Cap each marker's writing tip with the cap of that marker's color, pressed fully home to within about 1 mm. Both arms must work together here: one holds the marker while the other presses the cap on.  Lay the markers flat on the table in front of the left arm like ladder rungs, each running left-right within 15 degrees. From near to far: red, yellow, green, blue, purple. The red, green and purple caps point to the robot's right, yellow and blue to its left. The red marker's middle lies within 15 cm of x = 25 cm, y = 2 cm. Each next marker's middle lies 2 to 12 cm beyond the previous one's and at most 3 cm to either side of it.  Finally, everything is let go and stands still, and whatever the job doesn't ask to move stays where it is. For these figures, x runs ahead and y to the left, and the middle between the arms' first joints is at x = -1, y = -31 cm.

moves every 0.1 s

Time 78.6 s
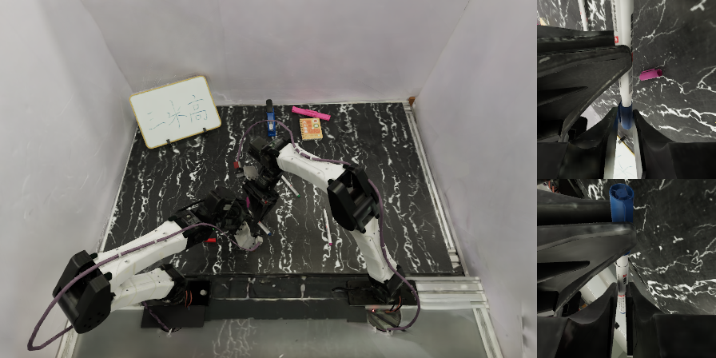C559 R481715342449572453554570547009 L472714354552572545446569452012

L496499501
L496500501
L497500501
L498500500
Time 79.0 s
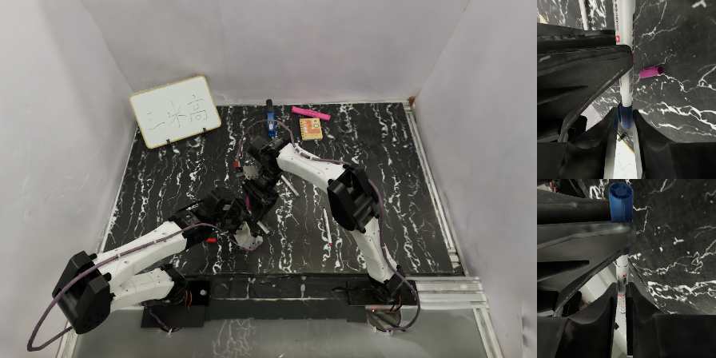C559 R480714343448572453554570547009 L472714354552572546446569452012

hold
hold
hold
hold
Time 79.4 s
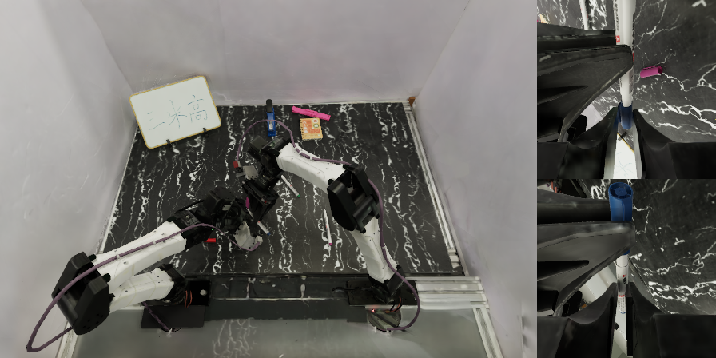C559 R480714342448571453553570547009 L472714354552572546446570452012

hold
R498501505502500501492 L508502492499502499490
R495501510504500503492 L515503484498504498490
R490500519509500507492 L522503477496507497490
R486499526513499510492 L527503473494510495490
R480497534515502512492 L529503470491512493490
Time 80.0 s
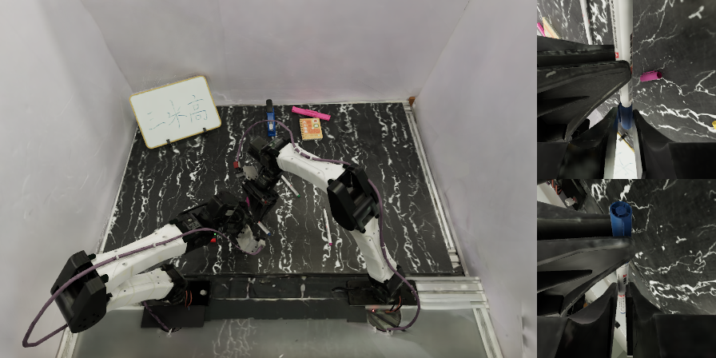C559 R480714342448571452553571547009 L474714352552572547446570453012

R474494542517505514492 L534503465487515490490
R472493546519505516492 L535503464489519491490
R469492552523503519492 L537503460490524492490
R469492552523503519492 L537503460489524491490
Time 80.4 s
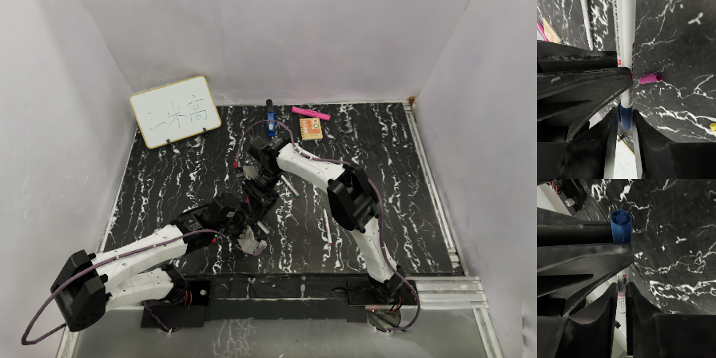C559 R480714342448571452554570546009 L474714351552571547447570452012

R469492552523503519492 L537503461488522491490
R469493552523503519492 L537503461488522490490
R469493552523503519492 L537503461488522491490
R469493552523503519492 L537503461488522491490
R469493551523503519492 L537503461488522491490
R469493551523503519492 L537503460488522491490
R469493551523503519492 L537503460488522491490
R469493551523503519492 L537503460488522490490
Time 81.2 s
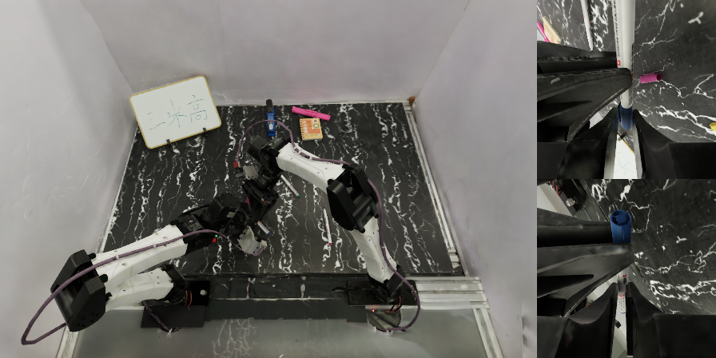C559 R480714342448571452554571546009 L474714351552571547447570452012

R469493552523503519492 L537503461488522490490
R478495538518502514492 L527503471491517493490
R486497524512501509492 L517502482494511496490
R494500511506501504492 L507502492497506498490
R502502498500500499492 L498502502500500501490
R502502499500500499522 L499502501
R502502499501500500522
R502502500501500500520
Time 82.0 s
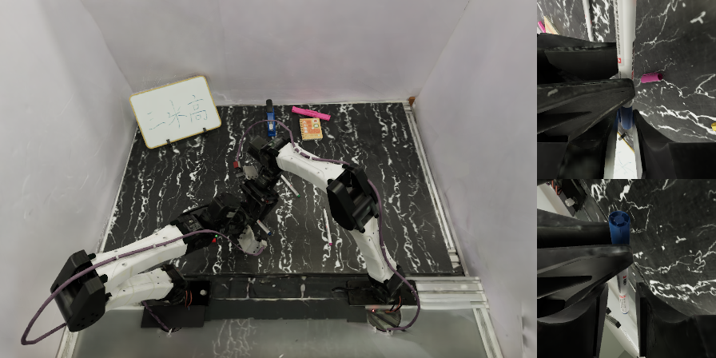C559 R480714342449571452554570546029 L474713351552571548447570453012

R502502499 L500503499
R501502499 L500503499
R501502499 L500503499
L500503499
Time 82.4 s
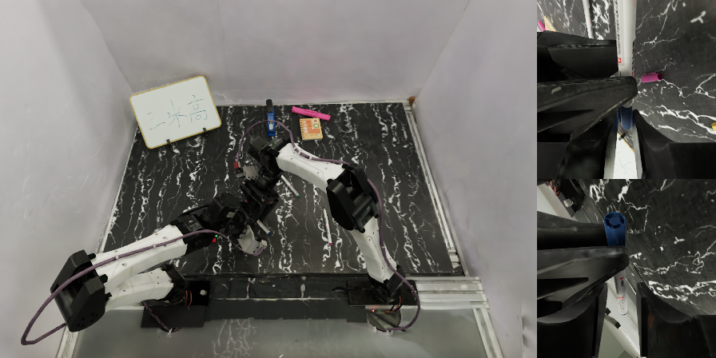C559 R480715342449571452554570546030 L474713351552571548447570453012

R503497501 L500503499
R504494502 L500503499
R515485508501501498506 L497504500498500501490
R525477515502502497506 L495504501497499501490
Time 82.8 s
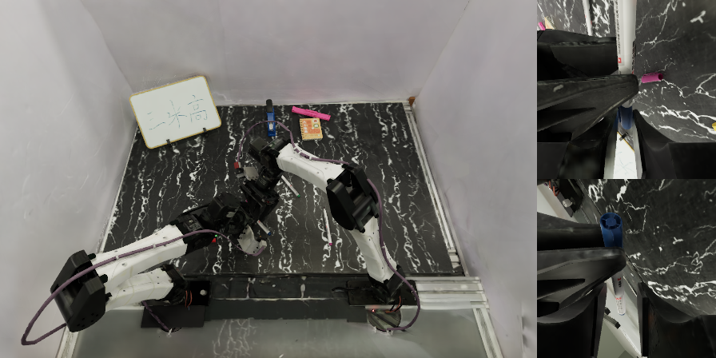C559 R481715343449571452555570546033 L474714352552571548447570453012

R547480519505509489505 L478509509490491504490
R564485520510516482500 L462514515484484507490
R580498513514522473500 L441518524476476511490
R588509507516527466500 L431516528471471512490
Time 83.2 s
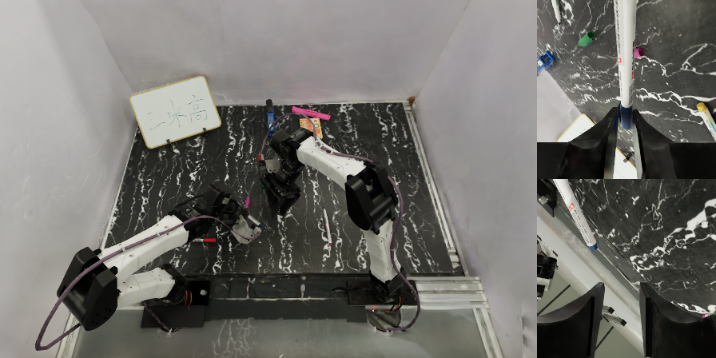C559 R499713347455582463572557540036 L462718359538580546453559435012

R588520510518530463500 L426517528468469513490
R588528514519532461500 L424521523465469513490
R584530517518532461500 L424524518463469513490
R581528518518531463500 L423523515463469513490
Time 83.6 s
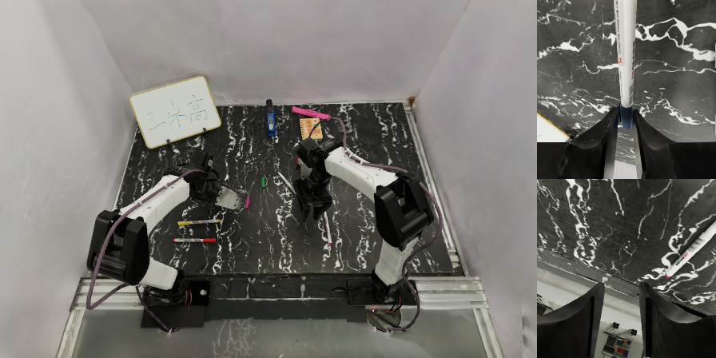C559 R522720346476596482593527524036 L440724371517594531472535411012

R560518517516524471500 L432521511466472512490
R544511515513518479500 L439519506470474512490
R525503513510510487500 L460518495477482509490
R515500510507506492500 L476517487484488507490
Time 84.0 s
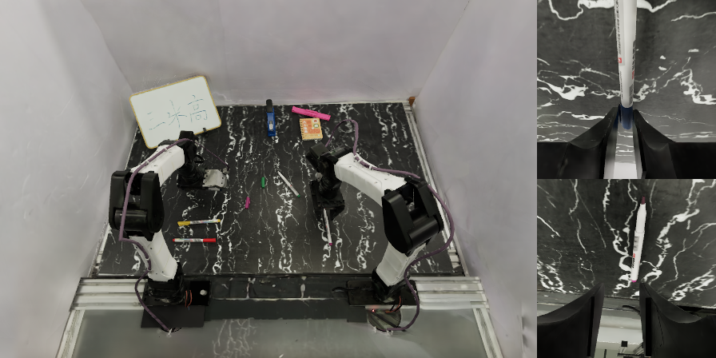C559 R535725349496600495600504508036 L421733380503600507496507400012

R511498507505504494500 L489512483489494505490
R509497505503503496500 L494509486493496504490
R508496503503503496500 L495508487494497504490
R508496503502502496500 L495507487494497503490
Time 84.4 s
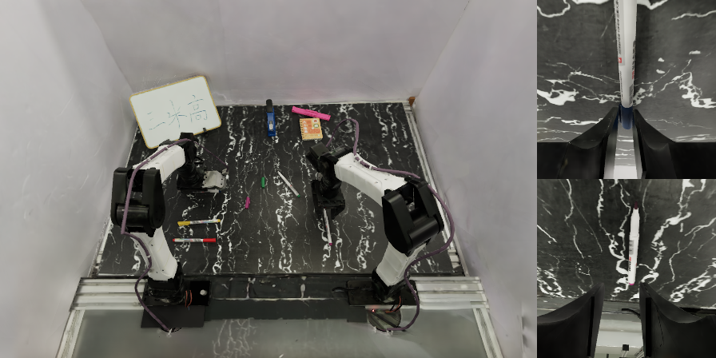C559 R536725350498600498600502506036 L420736379502600504498504400012

R507496502502502497500 L495506486494497503528
R506497501 L496505486494497503528
R504498500 L496505486494497503526
R502499499 L496505486494497503500
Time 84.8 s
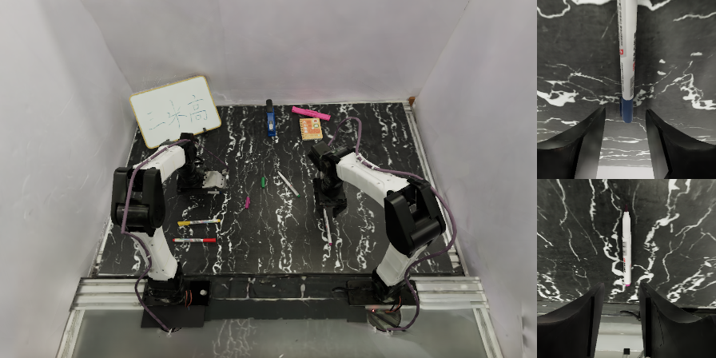C559 R538725351500600500600500504036 L420736379502600504498504400039

R501500498 L496504486494497503500
R500500498 L496504487494498503500
L497502488495499502500
L498501491496500501500
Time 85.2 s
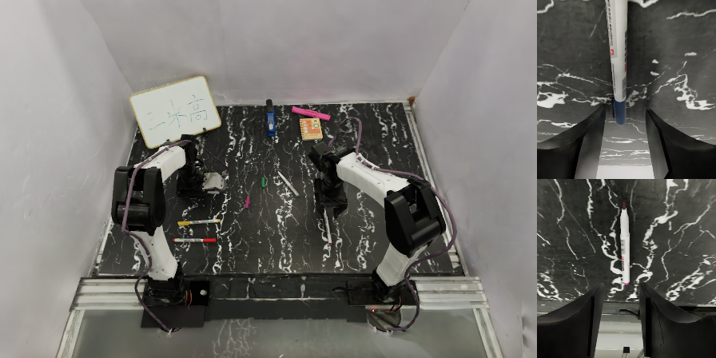C559 R538724351501600499600499504036 L419737377500600501501501400039

L499499494497500501500
L500490497
L501482500
L508472502501495500500
